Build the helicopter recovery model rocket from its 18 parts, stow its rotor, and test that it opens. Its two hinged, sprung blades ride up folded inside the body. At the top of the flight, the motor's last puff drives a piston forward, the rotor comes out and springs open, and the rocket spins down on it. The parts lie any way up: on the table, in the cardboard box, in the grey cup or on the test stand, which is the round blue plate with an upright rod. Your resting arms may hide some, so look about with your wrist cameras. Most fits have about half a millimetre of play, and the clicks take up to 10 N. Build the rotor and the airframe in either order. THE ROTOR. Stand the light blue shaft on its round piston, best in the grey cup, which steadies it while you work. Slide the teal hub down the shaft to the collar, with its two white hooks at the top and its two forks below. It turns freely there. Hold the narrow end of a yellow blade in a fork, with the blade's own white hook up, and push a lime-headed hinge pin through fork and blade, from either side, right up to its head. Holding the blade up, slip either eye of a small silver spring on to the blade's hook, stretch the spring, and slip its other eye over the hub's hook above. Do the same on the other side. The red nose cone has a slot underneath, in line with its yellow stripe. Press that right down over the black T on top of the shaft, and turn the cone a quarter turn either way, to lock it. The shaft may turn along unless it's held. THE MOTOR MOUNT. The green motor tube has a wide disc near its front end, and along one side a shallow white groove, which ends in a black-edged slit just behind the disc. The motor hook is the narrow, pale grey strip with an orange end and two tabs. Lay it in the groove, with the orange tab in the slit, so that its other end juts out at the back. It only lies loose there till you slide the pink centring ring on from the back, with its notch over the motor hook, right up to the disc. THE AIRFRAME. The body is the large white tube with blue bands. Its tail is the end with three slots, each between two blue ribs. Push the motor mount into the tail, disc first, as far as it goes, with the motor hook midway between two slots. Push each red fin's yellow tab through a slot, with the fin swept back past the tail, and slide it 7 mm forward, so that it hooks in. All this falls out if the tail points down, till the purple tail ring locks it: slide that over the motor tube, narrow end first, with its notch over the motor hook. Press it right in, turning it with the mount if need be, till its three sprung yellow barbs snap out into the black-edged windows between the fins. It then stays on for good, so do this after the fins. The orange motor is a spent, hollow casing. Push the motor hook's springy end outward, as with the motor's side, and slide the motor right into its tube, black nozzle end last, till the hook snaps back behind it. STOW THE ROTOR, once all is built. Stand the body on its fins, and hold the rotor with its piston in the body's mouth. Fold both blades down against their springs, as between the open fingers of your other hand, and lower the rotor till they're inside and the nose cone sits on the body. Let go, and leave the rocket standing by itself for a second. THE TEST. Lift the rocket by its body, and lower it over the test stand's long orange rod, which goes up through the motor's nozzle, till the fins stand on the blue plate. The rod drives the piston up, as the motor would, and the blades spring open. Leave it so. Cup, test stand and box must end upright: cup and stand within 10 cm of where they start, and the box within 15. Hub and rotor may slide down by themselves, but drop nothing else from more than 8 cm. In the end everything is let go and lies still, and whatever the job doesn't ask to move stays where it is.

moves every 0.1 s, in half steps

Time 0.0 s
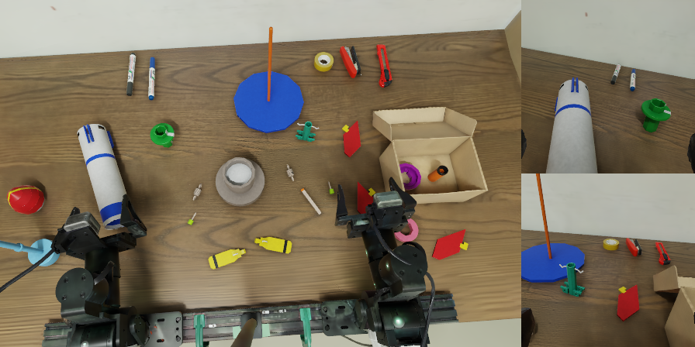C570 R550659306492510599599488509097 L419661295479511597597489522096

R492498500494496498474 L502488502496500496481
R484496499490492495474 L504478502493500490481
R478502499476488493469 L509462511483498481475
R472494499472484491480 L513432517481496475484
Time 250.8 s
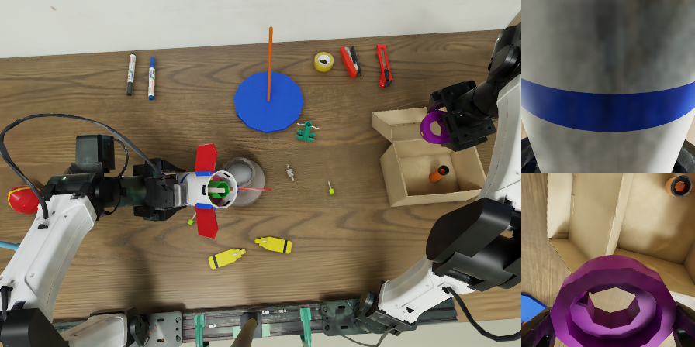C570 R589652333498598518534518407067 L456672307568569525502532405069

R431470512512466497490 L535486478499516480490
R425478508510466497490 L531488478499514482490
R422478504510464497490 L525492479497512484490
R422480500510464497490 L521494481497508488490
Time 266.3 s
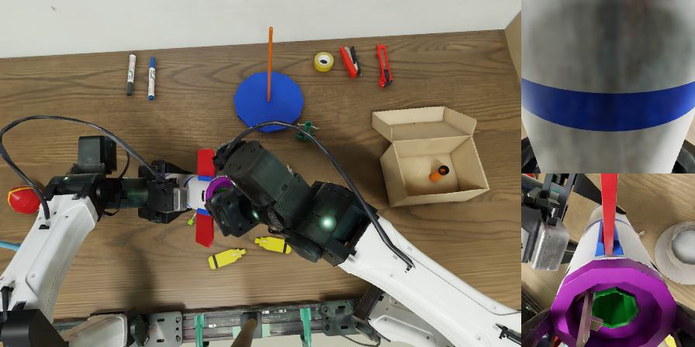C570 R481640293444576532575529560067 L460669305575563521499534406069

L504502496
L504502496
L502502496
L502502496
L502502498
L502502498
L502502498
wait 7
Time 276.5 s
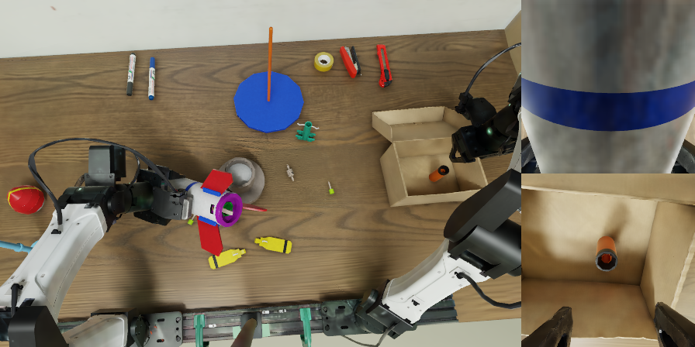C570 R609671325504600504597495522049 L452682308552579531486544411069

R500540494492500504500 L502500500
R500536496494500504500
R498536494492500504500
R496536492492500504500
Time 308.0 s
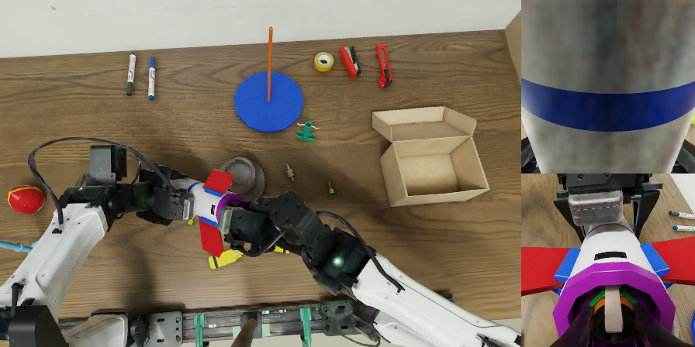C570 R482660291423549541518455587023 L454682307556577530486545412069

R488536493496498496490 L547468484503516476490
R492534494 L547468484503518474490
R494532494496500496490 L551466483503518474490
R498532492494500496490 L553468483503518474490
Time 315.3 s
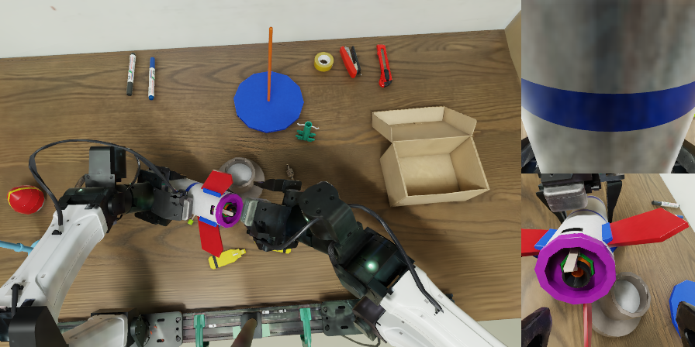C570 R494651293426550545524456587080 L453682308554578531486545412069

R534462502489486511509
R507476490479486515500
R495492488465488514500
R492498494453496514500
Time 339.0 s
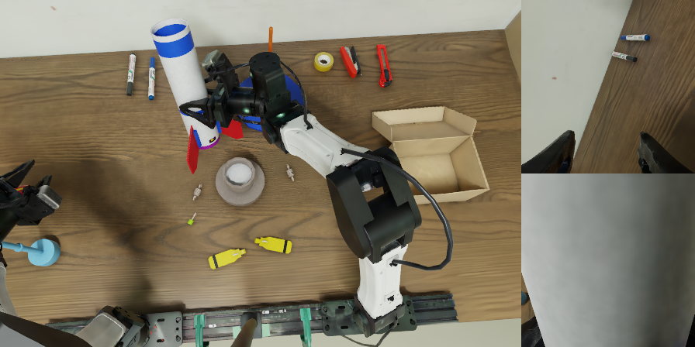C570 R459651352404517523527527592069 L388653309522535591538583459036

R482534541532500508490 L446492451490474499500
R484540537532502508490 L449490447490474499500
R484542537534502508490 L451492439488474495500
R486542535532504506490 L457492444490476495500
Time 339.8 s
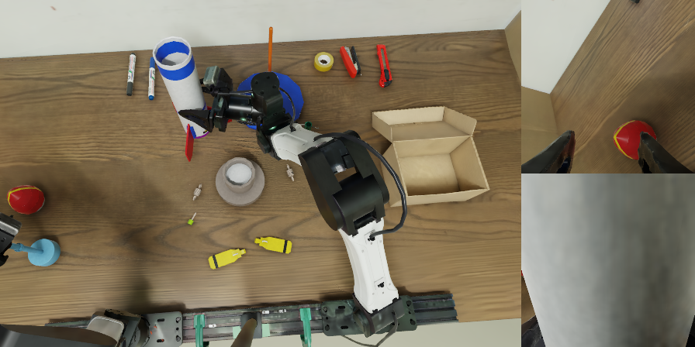C570 R455660355402499519519501598069 L375651288498548588562570463036

R501540520506510500490 L480488431488474491500
R503530520504512500490 L483490441490478493500
R503532520502512498490 L487486439490478493500
R505540518498512496490 L496488430491474487500
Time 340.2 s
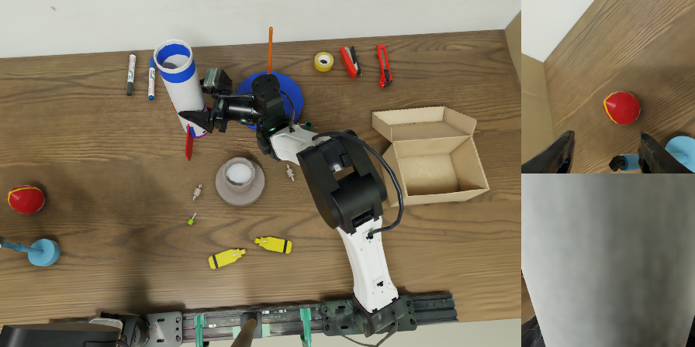C570 R455659354402497519519499598069 L373650276490554584574561470036

R505540518498512496490 L495488442492478492500
R505540518498512496490 L495492448493480488500
R503540520498512496490 L497500446491480478500
R503540520498514496490 L489508449490480467500
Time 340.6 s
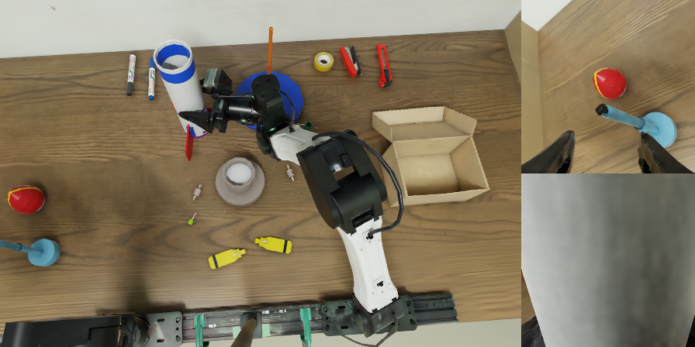C570 R455659354402497518518498598069 L374648266485560579584550478036

R503540520498514496490 L480516459490484461500
R505540520496514496490 L475528479488492455500
R505538518496512496490 L474536491486498453500
R503528516498510498490 L472544497485500451500
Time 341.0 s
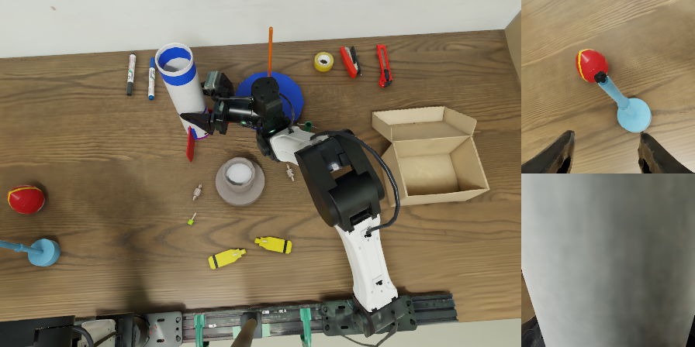C570 R455664355402499521521499598069 L370651262497567574594527480036

R503514510500508500490 L472550501483500449500
R502502506 L480538503488500465500
R502496502 L486538507489500473500
R500496500 L491532512493500480500
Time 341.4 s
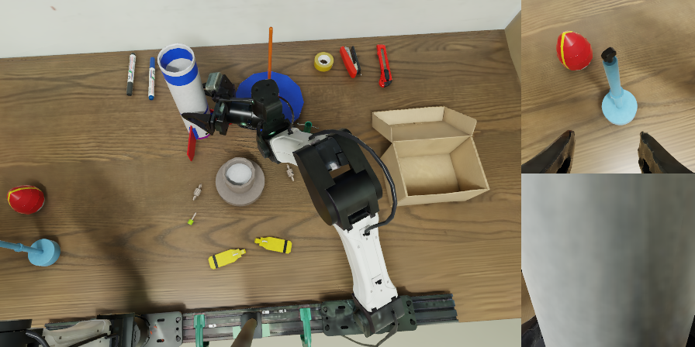C570 R456665357403499524524499597069 L366656262509571570597509479036

R500496498 L491534516493500480500
R500496498 L493534514495500482500
L493528514495500484500
L491522512497500488500
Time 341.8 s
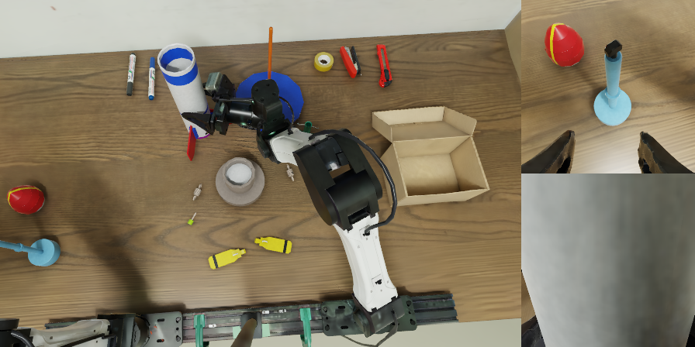C570 R456665357403499524524499597069 L366660263515572568598501478036

R498494498 L497518512500498492500
R496492496 L505516512504498494500
R496490496 L513514513506498494500
R498490498 L519514515506498492500
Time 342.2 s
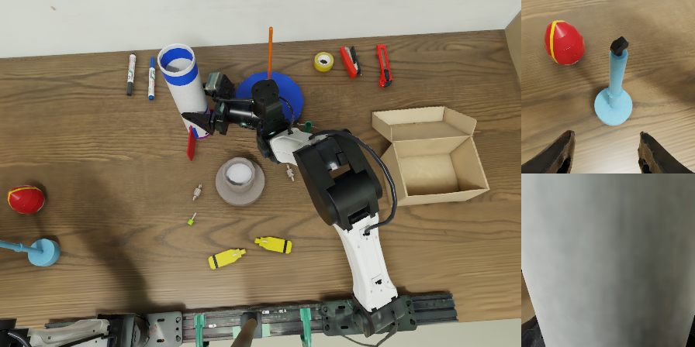C570 R456665357403499524524499597069 L365661263515572568598499479036

R498490498 L517512515506498492500
R498490498 L513506513506498494500
R498490498 L513504513506498496500
R498490498 L513506513506500496500
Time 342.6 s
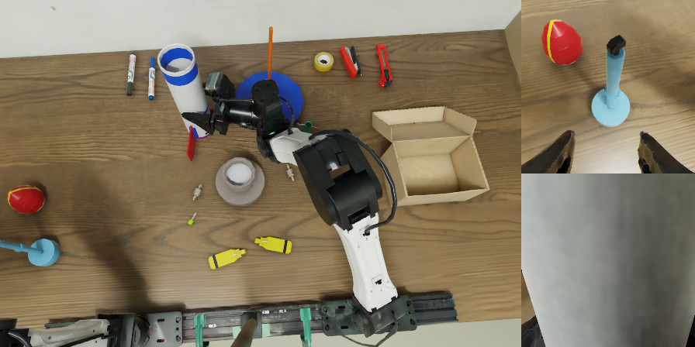C570 R456665357403499524524499597069 L366662263515572568598499480036

R498490498 L511506513506500496500
R498490498 L509504511504500496500
R498490498 L506502508
R498490498 L504500504
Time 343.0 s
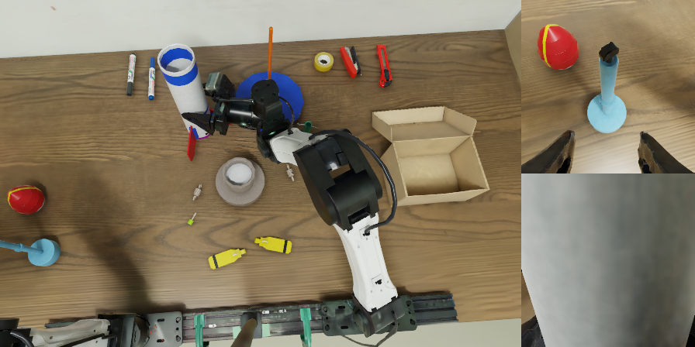C570 R456665357403499524524499597069 L367662265516570570598497480036

R498488498
R498488498
R498488498
R498488498
R498488498
R498488498
R498488498
R498488498
R500490498
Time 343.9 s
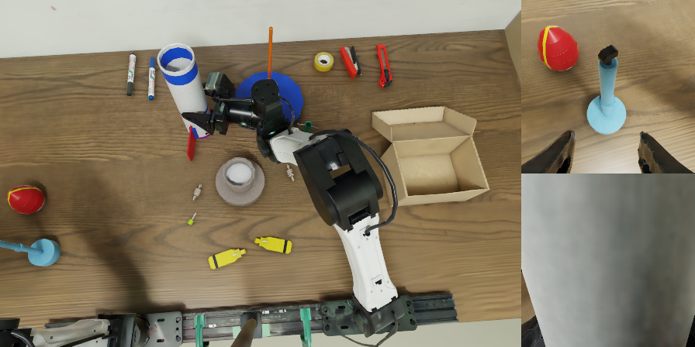C570 R456665357403499524524499597069 L367662265516570570598497480036

R498492498
hold
hold
hold
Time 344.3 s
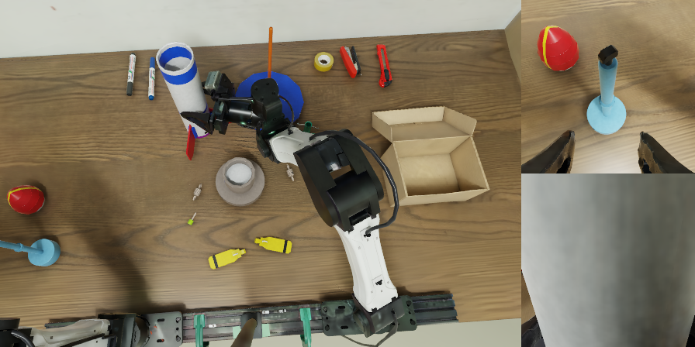C570 R455664356403499524524498597069 L367662265516570570598497480036

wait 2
R500508502
R500512502
R500518502
R498524500
R498530500
R498532500
R498538500
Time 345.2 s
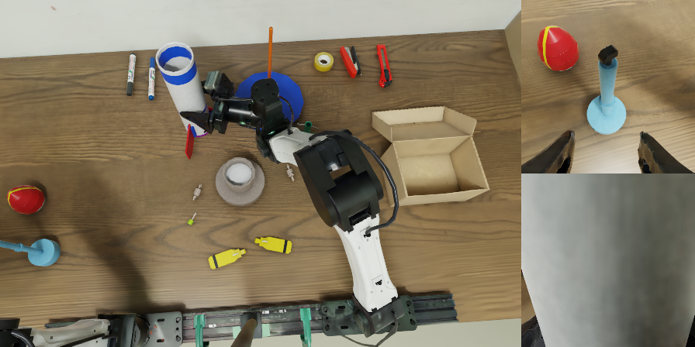C570 R455663356403497524524497597069 L367662265516570570598497480036

R500544502496500496490
R500544502496500496490
R500544502496500496490
R500544502496500496490
R500544502496500496490
R500544502496500496490
R500542502494500496490
R500540502496500496490
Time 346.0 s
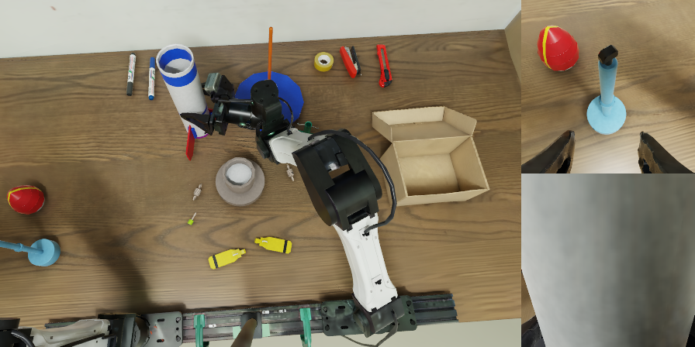C570 R455665356403498524524498597069 L367662265516570570598497480036

R500528502
R500514500
hold
hold
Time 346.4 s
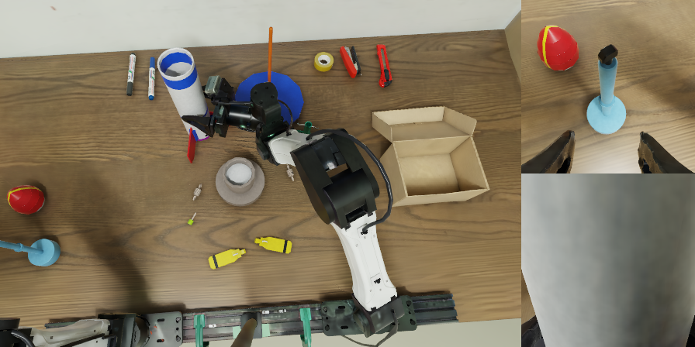C570 R455667356403499524524498597069 L367662265516570570598497480036

hold
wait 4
R500502500498500500529
R500504500498500500529
R500504500498500500523
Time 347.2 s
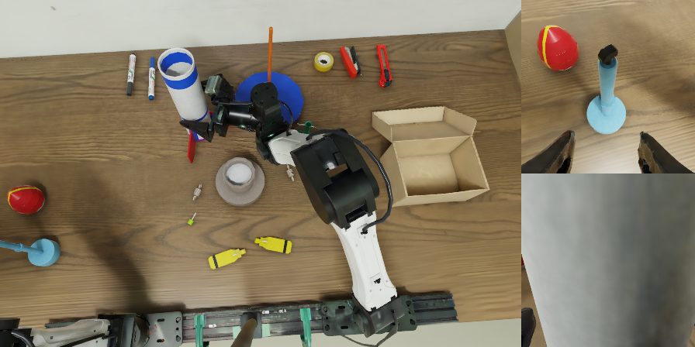C570 R455667356403498524524497597096 L367662265516570570598497480036

R500506500
R500508500
R500506500
R506494500498500500500
R514482501500500500500
R528470497504500502500
R540456494506500504500
R551462489506500502500
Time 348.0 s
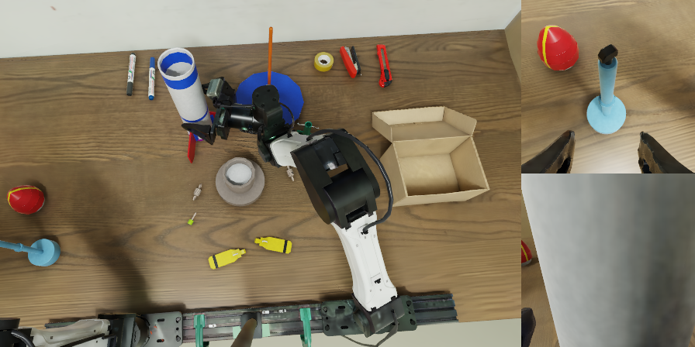C570 R457668355403499523523498597096 L367662265516570570598497480036

R557460491506500502500
R554464493506500502500
R544470492
R536472492
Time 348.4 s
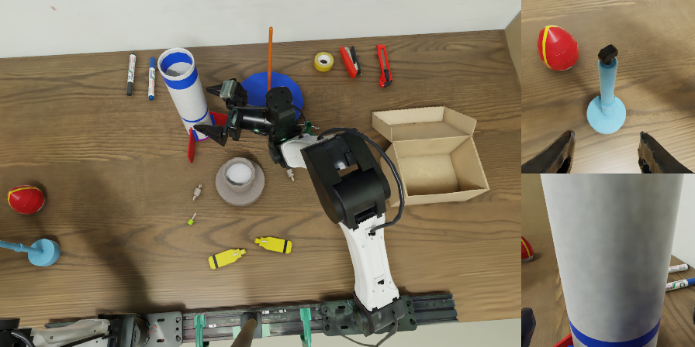C570 R463669354403500524524498597096 L367662265516570570598497480036

R530472494504500502500
R526472495
R524472495
R524474497504500502500
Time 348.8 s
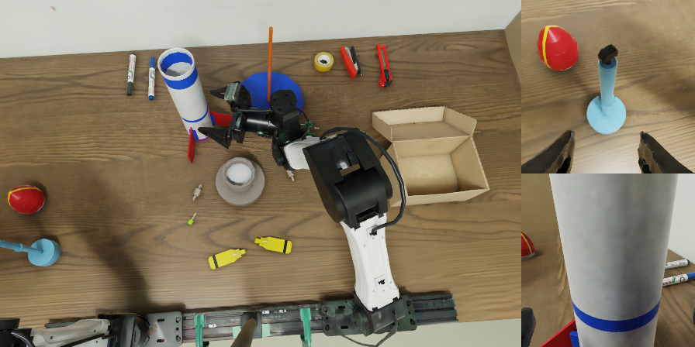C570 R465670353403500524524499597096 L367662265516570570598497480036

R526478497
R524476499
R520474499
R516472499
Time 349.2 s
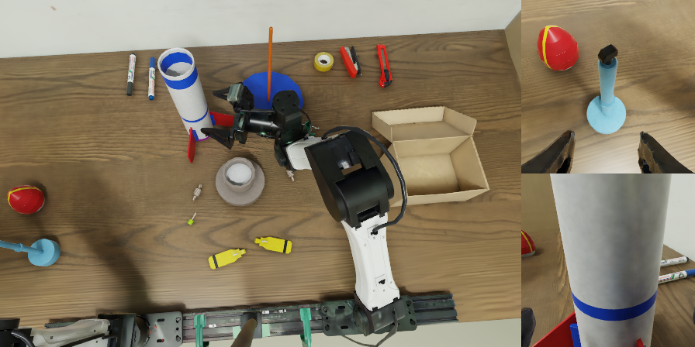C570 R466671353403500524524499597096 L367662265516570570598497480036

R514472499
R514472499
R512472501
R508474500
